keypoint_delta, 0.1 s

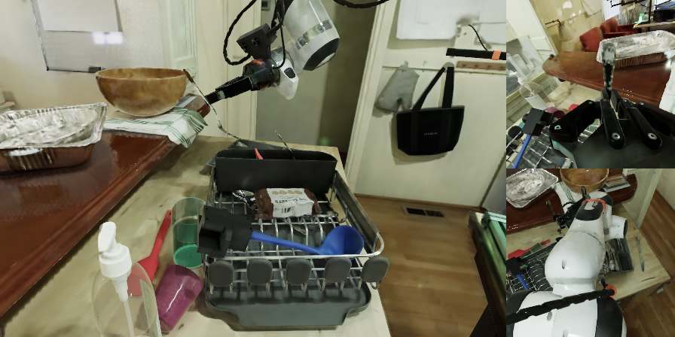R -92 164 678, -79 31 -52, -46 26 85, 10. Camera 454, 2 45 89, 100 -4 0

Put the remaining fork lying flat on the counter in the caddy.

R511536501496503507506499490
